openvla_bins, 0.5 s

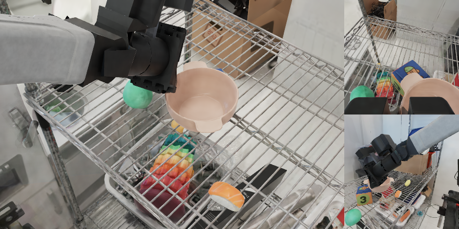R -2 -51 674, 42 -9 90, 87 30 -38, 3. Camera 605, 0 -66 -75

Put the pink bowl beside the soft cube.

95 142 154 125 130 140 0
